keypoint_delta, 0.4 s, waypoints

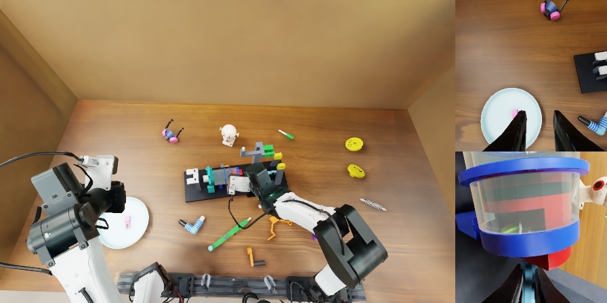R 80 833 362, -23 71 67, 2 -69 73, 11. L -292 583 219, -4 77 63, 100 5 0, 24. Camera 895, 0 87 49, 100 0 0

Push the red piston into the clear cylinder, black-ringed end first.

R494500499503491510503506494 L500500500505500501496499501
